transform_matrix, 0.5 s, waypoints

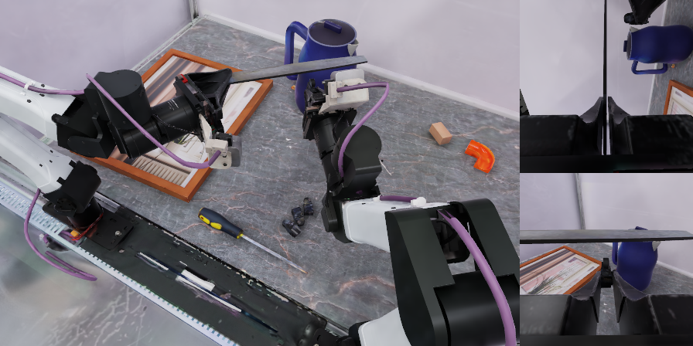R 321 -36 250, 74 63 26, 65 -76 0, 16. L 223 79 303, 89 -45 1, 1 0 -100, 5. Camera -205 -227 716, 54 31 -78, 50 -87 0
right matrix: -0.200 0.648 0.735 0.321 -0.166 -0.762 0.626 -0.036 0.966 0.003 0.260 0.250; gripper: 0.016
left matrix: -0.451 0.011 0.892 0.223 -0.892 -0.003 -0.451 0.079 -0.002 -1.000 0.011 0.303; gripper: 0.005

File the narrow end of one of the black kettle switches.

right matrix: -0.227 0.641 0.733 0.322 -0.182 -0.767 0.615 -0.039 0.957 0.006 0.291 0.259; gripper: 0.000
left gripper: 0.000
